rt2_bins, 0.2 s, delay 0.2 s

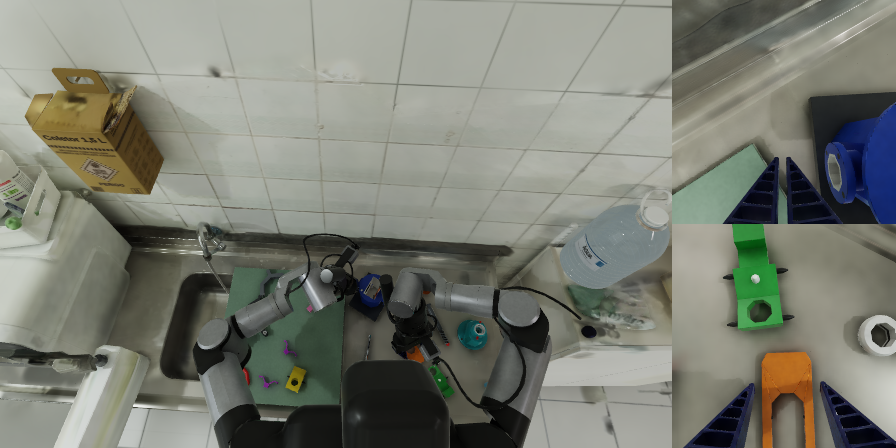R 241 -174 19, -45 -21 -87, -44 90 0, 57. L 475 10 46, 41 -38 -83, -60 -80 7, 9. Camera 58 50 1170, 48 0 -88, -2 -100 -1

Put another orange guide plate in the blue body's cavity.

0 128 128 128 128 128 128 124 128 128 128 128 128 128 234
